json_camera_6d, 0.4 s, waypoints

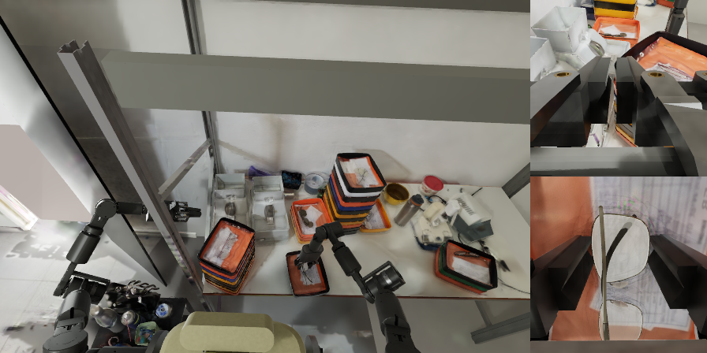R 200 459 1354, -9 66 75, 99 -5 16, 43. L -293 156 1138, 83 14 53, 28 72 -63, 4. Camera 1344, 3 -66 -75
{"right": {"position": [0.200, 0.459, 1.354], "rotation": [-0.142, -0.752, 0.644, 0.986, -0.047, 0.162], "gripper": 0.043}, "left": {"position": [-0.293, 0.156, 1.138], "rotation": [0.472, -0.676, -0.565, 0.283, 0.724, -0.630], "gripper": 0.004}}

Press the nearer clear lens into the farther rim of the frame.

{"right": {"position": [0.199, 0.461, 1.357], "rotation": [-0.147, -0.751, 0.643, 0.985, -0.051, 0.166], "gripper": 0.058}, "left": {"position": [-0.293, 0.155, 1.138], "rotation": [0.471, -0.676, -0.566, 0.283, 0.724, -0.629], "gripper": 0.006}}
